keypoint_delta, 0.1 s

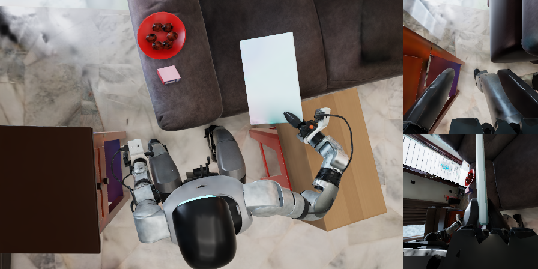R 318 1065 45, -60 44 66, 66 74 10, 8. L -182 1351 -72, -19 85 50, 97 9 22, 78. Camera 1898, 5 100 -2, 100 -5 0

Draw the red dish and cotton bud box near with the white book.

R504483525498533473491518475 L500500500
